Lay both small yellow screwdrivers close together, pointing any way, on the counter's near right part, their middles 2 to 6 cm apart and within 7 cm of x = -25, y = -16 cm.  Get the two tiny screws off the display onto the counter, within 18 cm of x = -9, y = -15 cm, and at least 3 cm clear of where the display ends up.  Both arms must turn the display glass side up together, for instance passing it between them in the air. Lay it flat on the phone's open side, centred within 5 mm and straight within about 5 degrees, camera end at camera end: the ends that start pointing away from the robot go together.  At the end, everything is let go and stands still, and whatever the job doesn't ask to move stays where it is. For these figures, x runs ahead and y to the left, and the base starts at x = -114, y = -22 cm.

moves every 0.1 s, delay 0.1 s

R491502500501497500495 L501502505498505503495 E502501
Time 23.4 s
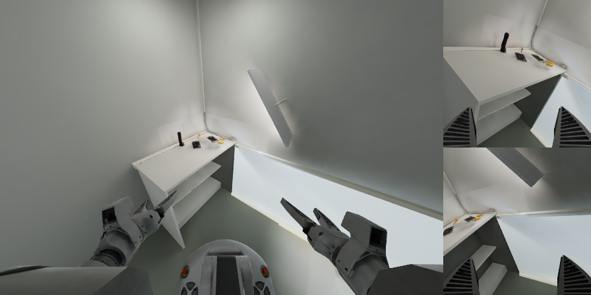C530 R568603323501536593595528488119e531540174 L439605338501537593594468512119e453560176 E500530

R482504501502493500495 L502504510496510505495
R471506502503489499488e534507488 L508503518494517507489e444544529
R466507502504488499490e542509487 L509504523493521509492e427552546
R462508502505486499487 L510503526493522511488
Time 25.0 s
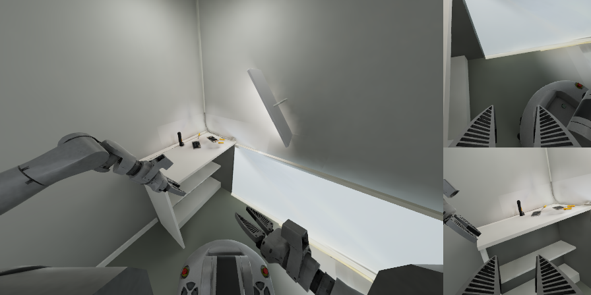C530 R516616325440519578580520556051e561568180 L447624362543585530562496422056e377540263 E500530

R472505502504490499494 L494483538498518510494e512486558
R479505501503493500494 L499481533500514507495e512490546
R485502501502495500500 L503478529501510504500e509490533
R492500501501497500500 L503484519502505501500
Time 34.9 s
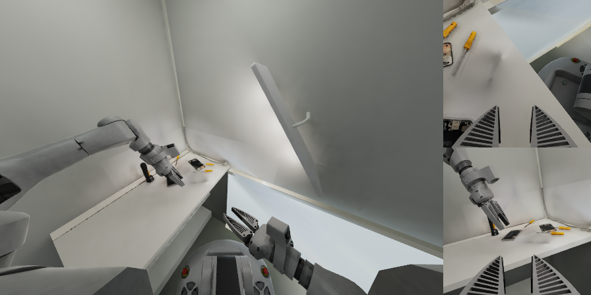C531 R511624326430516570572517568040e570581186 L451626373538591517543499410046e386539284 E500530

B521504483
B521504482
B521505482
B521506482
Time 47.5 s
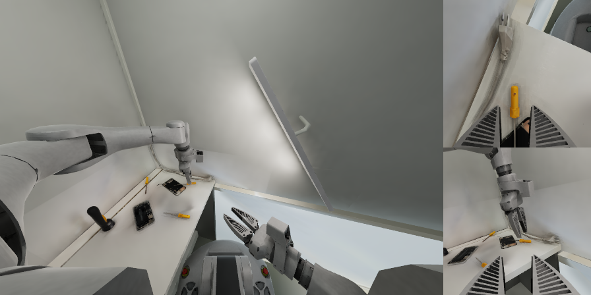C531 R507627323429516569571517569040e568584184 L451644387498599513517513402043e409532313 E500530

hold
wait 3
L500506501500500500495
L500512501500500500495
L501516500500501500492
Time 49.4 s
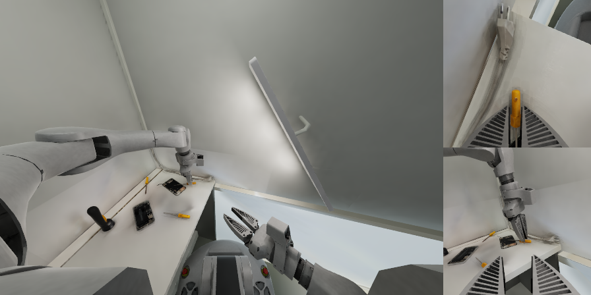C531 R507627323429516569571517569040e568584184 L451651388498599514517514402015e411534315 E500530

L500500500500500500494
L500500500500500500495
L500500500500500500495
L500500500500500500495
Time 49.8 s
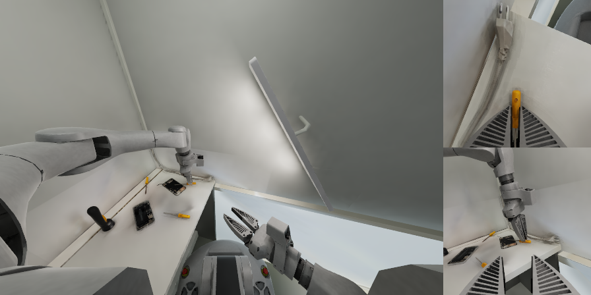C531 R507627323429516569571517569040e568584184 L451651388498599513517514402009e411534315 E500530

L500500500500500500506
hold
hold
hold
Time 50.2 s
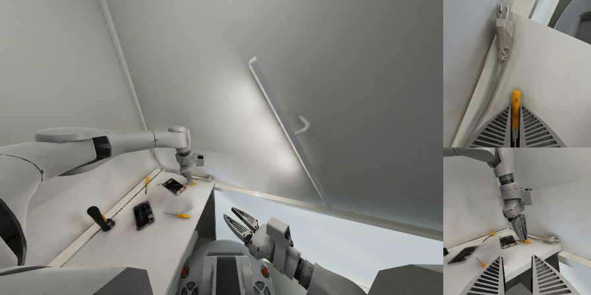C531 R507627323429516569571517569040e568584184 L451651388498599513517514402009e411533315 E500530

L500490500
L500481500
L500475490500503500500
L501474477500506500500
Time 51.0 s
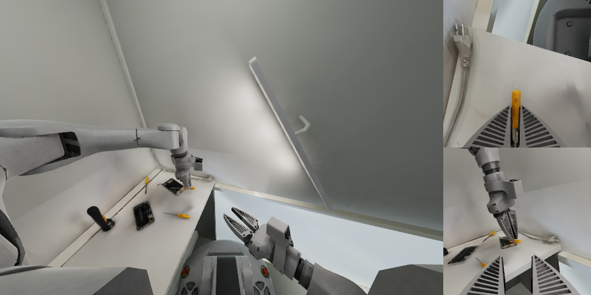C531 R507627323429516569571517569040e568584184 L454643369500599513502513401009e401527307 E500530

L503500449501512500500
L503504455501511500500
L502514474500506500500
L500522494
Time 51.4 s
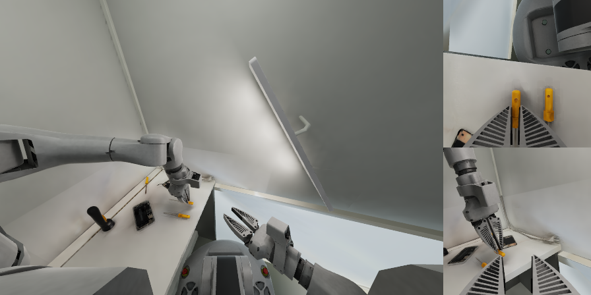C531 R507627323429516569571517569040e568584184 L456645349502599513486513402009e393526299 E500530

L499520499
L500514499
L501506501501501500518
L501502501501501500518
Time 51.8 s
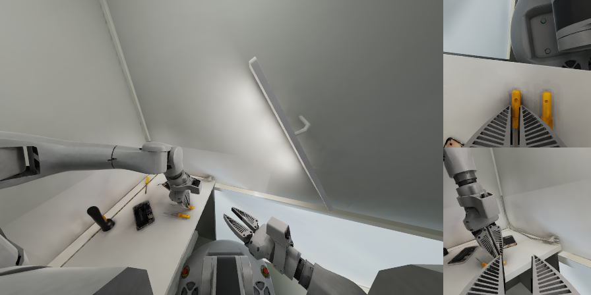C531 R507627323429516569571517569040e568584184 L456651348503599513486513402013e393529299 E500530

L500501500500500500511
hold
hold
hold
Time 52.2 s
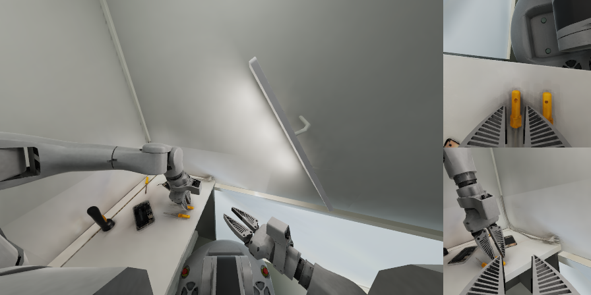C531 R507627323429516569571517569040e568584184 L456651348503599513485513402026e393529299 E500530

hold
L500491500
L500483500
L495474507500502500509
L490470514499504500509
L478484530499509501519
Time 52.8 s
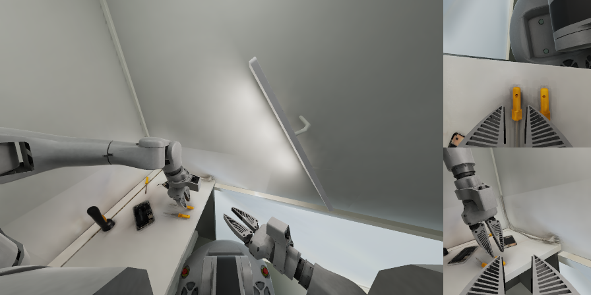C531 R507627323429516569571517569040e568584184 L455645348503599511483512402032e392526298 E500530

L468499542498512502516
L464506544496514502522
L465507544496514501516
L465508543496514501522
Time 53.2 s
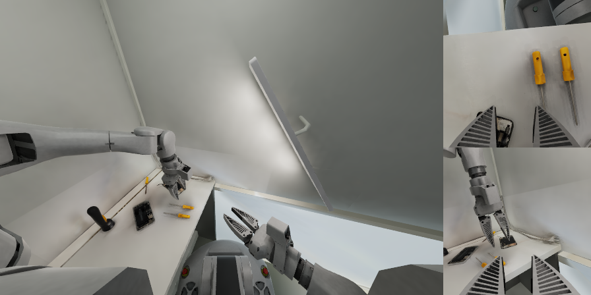C531 R507627323429516569571517569040e568584184 L442644364503600507466507406058e393523298 E500530

L465508542496515502516e524497525
L471508537497513502518e528498527
L479502536498511501512
L486502525498508500511
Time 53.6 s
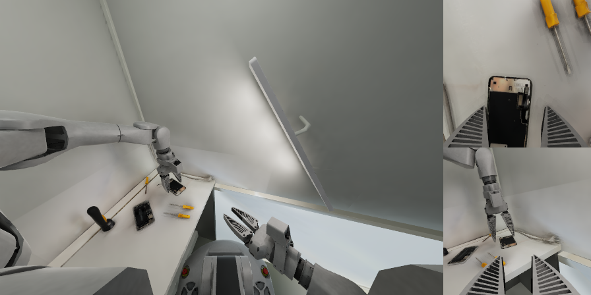C531 R507627323429516569571517569040e568584184 L428648380501600501449501414083e401523307 E500530

L491503514498506500506
L497502505499503500500
Le507497504
Le505496503
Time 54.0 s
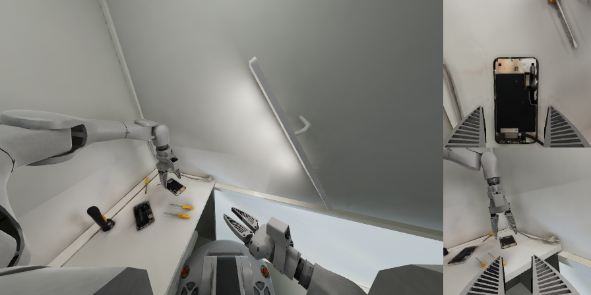C531 R507627323429516569571517569040e568584184 L424649385500600499443499418090e407524312 E500530

L503495504
L502497503
L502498501
hold
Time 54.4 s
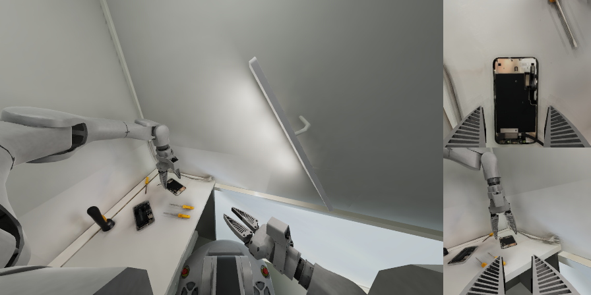C531 R507627323429516569571517569040e568584184 L424649385500600499443500418090e408523312 E500530

hold
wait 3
L499502500
L499504500
L499506500500500500496
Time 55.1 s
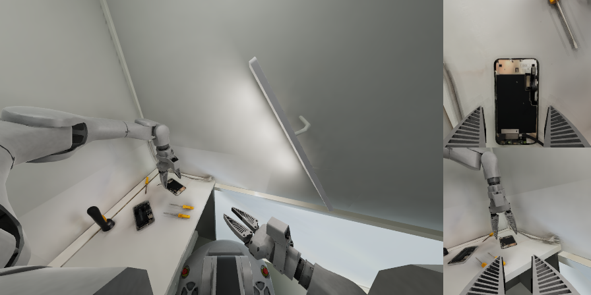C531 R507627323429516569571517569040e568584184 L425649385500600499443500418090e408523313 E500530

L499508499
L499507498e508497505
L498507499e509496505
L501499507
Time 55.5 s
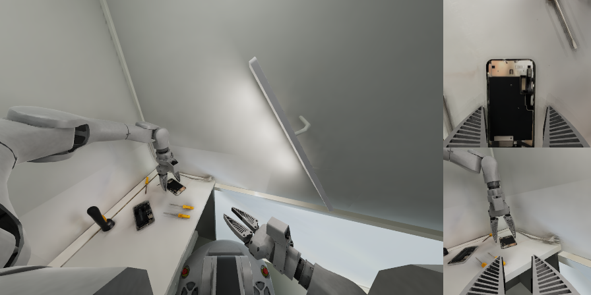C531 R507627323429516569571517569040e568584184 L424653384500600498444499417087e410523313 E500530

L501502503
L500505500
L500506499
L499505499
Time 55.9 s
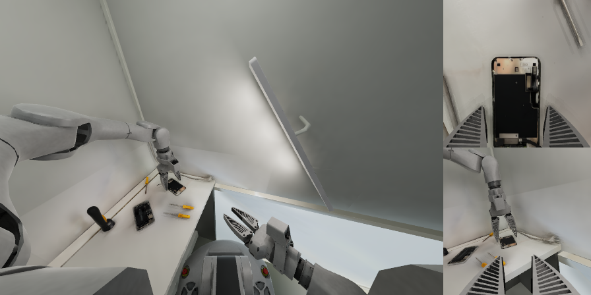C531 R507627323429516569571517569040e568584184 L424653385501600500443500418087e411523314 E500530

L499504499e507498504
L499503499e508497504
L500500500500500500500
L500500500
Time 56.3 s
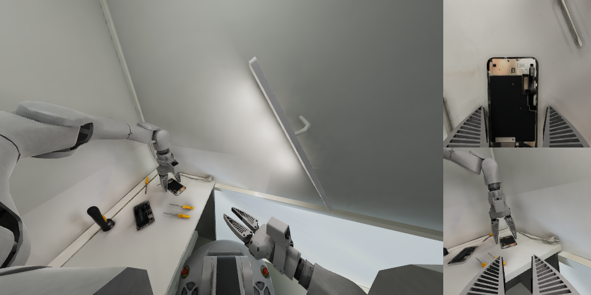C530 R507627323429516569571517569040e568584184 L424654384500600499444499417087e412522315 E500530

hold
hold
L500501499500500500495
L500501499500500500495
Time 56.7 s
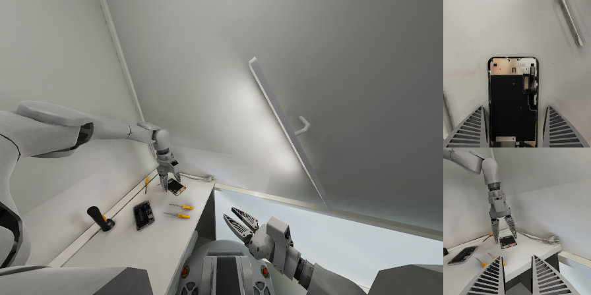C530 R507627323429516569571517569040e568584184 L424654385500600499444499417085e413522315 E500530

L499501500500500500492
L499501501500500500492
L500501500500500500492
L501501499500501500492
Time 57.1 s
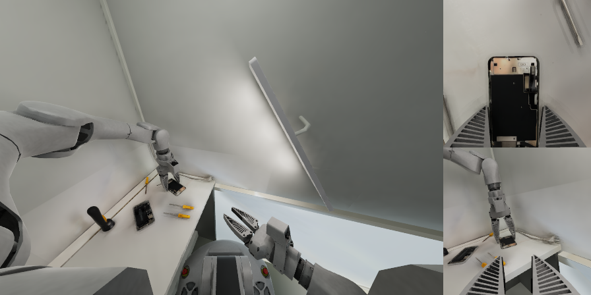C530 R507627323429516569571517569040e568584184 L424654385500600499444499417074e413522315 E500530

L501501499500501500492
L500501499500500500492
L500501499500500500495
L500501500500500500495
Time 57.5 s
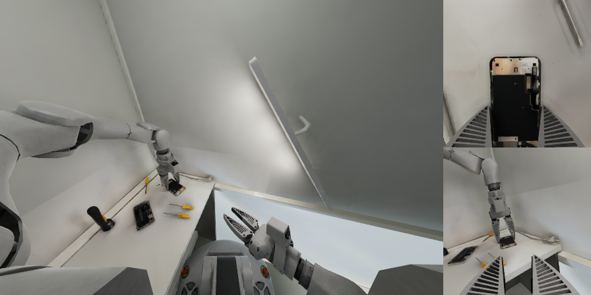C530 R507627323429516569571517569040e568584184 L424654385501600499444500417070e412522315 E500530

L500501500500501500506
hold
hold
hold
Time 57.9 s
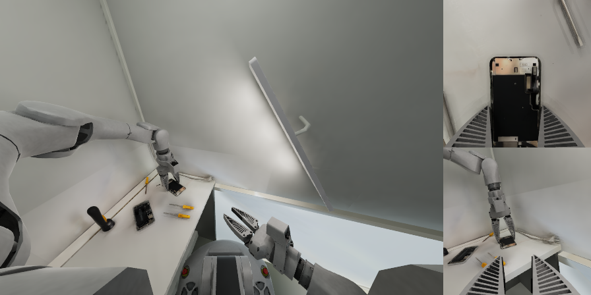C530 R507627323429516569571517569040e568584184 L424654385501600499444500417070e412522315 E500530

L500499500
L500497500
L500493500502500504500
L499490500505500508500
L500487502507500509500
L500487504507500509500
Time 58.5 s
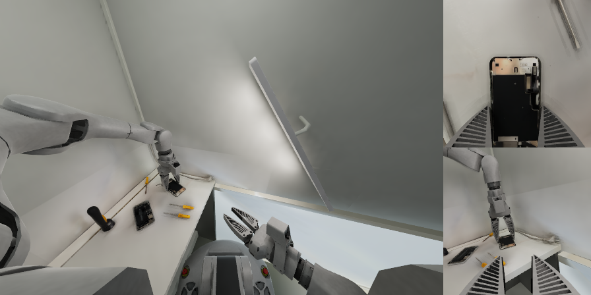C530 R507627323429516569571517569040e568584184 L424652383492600503443498418070e411518313 E500530

L500487504507499509500e503482498
L501488503507499509500e505483499
L503487506507500508500
L502490505507501507500
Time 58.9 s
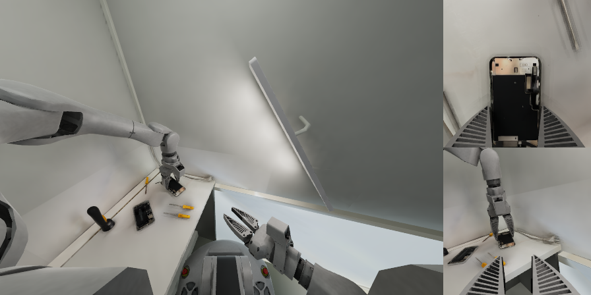C530 R507627323429516569571517569040e568584184 L424649383481598510444498417070e411513313 E500530

L501491503506500506500
L502492502505500506500
L501492502504500506500
L501493502504500505500e512491504
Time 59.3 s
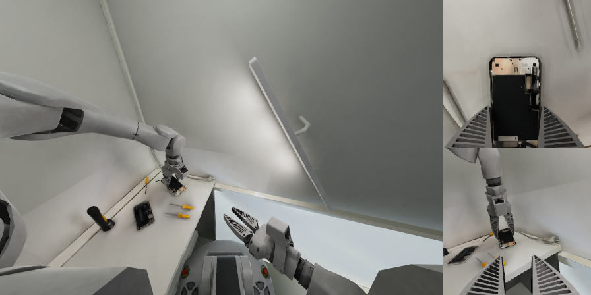C530 R507627323429516569571517569040e568584184 L425647383473595517444499417070e413511313 E500530

L500493503504500505500e512491504
L503492504504500505500
L501495502503500503500
L499497502
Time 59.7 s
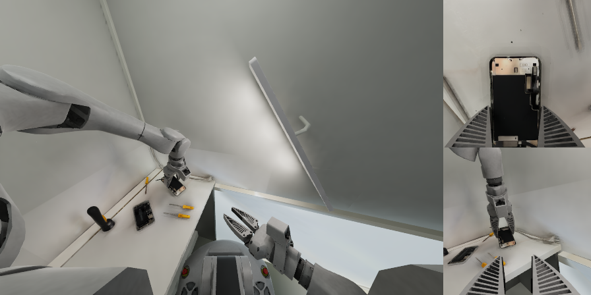C530 R507627323429516569571517569040e568584184 L426645383467592521444499417070e417509315 E500530

L499497503
L499497504
L499497504
L499498503
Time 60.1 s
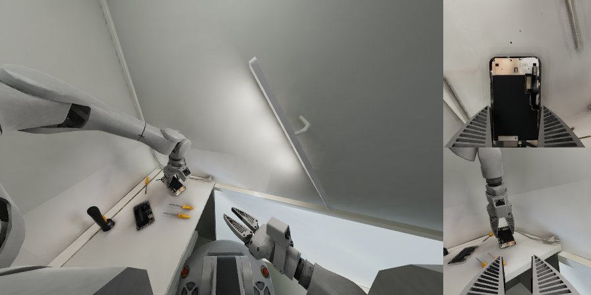C530 R507627323429516569571517569040e568584184 L426645383466592522444499417070e417508315 E500530

L499499502
hold
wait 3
R489502507504503496500 L508494498497503497500
R478504515507506492500 L515488495494506495500
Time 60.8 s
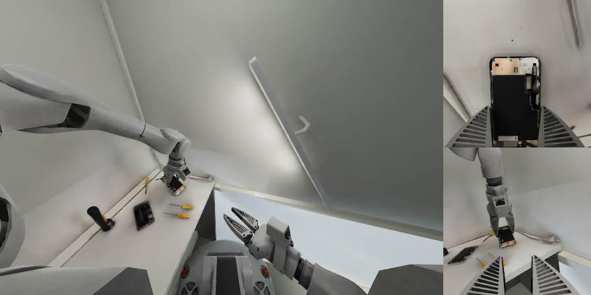C530 R506628323430516569571515569040e567585184 L426644383467592522443499418070e417508314 E500530

R467502524511509490500 L524482490491509492500
R461502530514511488500 L530478487490510491500
R462501531518510483500 L533479487490511490500
R480499520512506489500e488510512 L520489491494507494500e502490497
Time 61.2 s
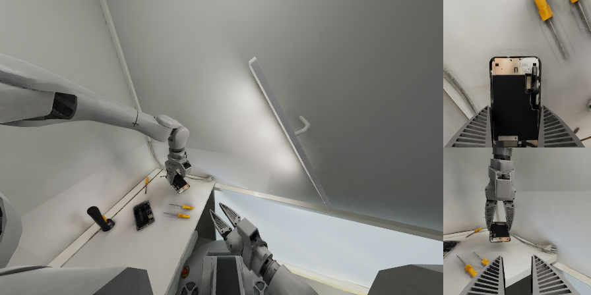C530 R492631332442515580579490560040e558587186 L436637380479597515433497426070e414503311 E500530

R480498519513505488500 L521492490493506494500e506491500
R482501517519501474495 L533491488491509492500
R489498515522497467495 L539492486491511491500
R495499513522496464500 L539498482490510492500
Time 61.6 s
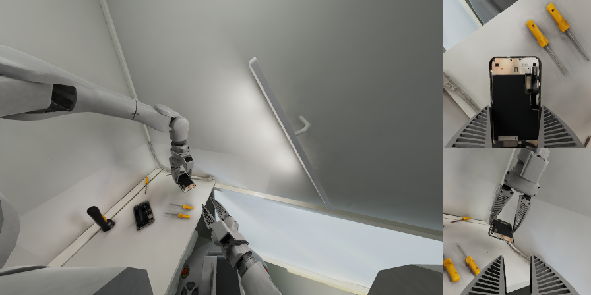C530 R485631339449511585573453550036e554591192 L447633377491599507425497434070e416500311 E500530

R494500511522496464500 L539501481490510492500e519502510
R495499512522496464500 L539502481490510492500e522503512
R495500512521496464500 L540499483490510492500
R496500513521496464500 L525501488494507495500
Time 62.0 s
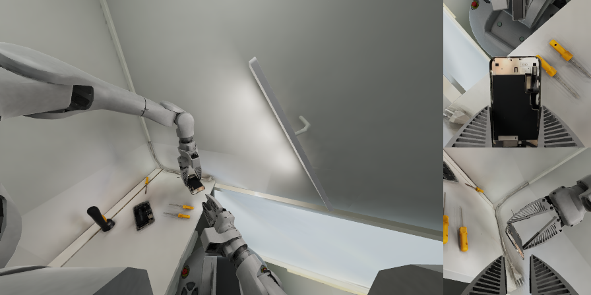C530 R483631344449511585531410530035e558596197 L462632371502600494417499445070e422501314 E500530

R496500513522496464500 L508504492497503498500
R490502521513498479495 L502502496e508495501
R485503529503499495495 L502501497e510493501
R486500526500500500491 L505497500
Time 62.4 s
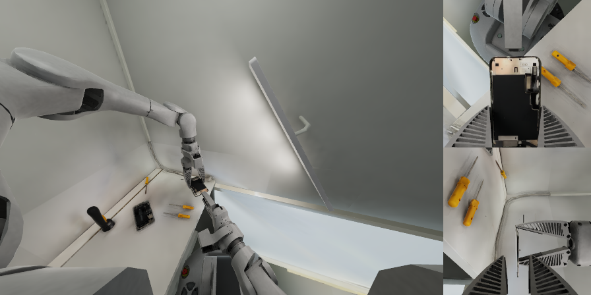C530 R480631351450511586493401509031e560600203 L465633369505599490415499448070e425502316 E500530

R488498518500500501492 L504498498
R493499508500500501491 L500501497
R497499503500500500491 L500501498
R497500500500499500491
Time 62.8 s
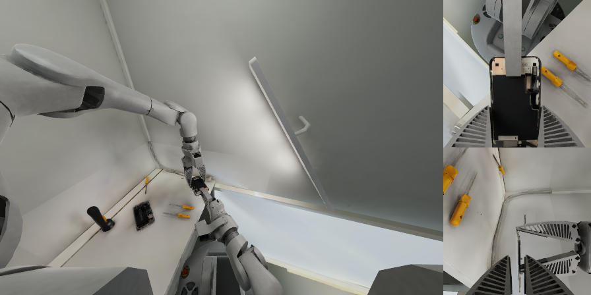C530 R477631357450511586494401509017e557603209 L466632369505599490414499449070e426501316 E500530

R498499500500499500493
R498500499500500500495
R499500499500500500495
R499500499500500500495
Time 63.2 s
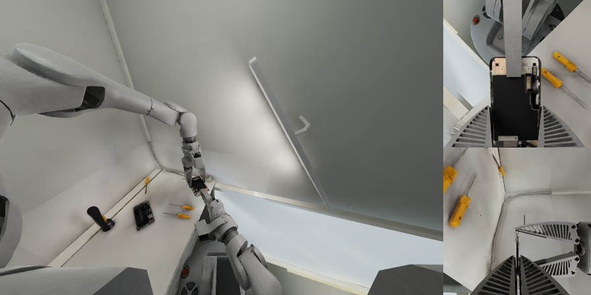C530 R477631357450511586494401508004e557603209 L466632369505599490414499449070e426501316 E500530

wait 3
R499500500500500500506
R499500500
R499500500
R500500500
R500501500 L500500500500500500532
R500501500 L500500500500500500532
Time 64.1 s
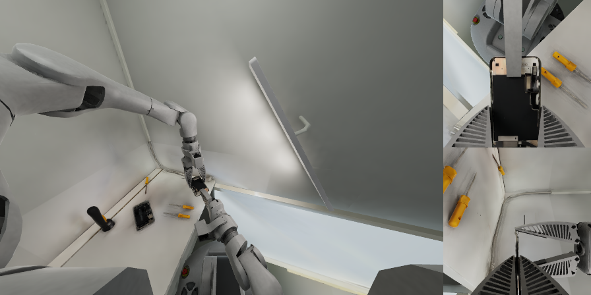C530 R477631357450511586494401508003e556603209 L467632369505599490414499449077e427501316 E500530

R500500500 L499498500500500501518
L499497500
L498496499503499495500
L497495499507498489500e469488482
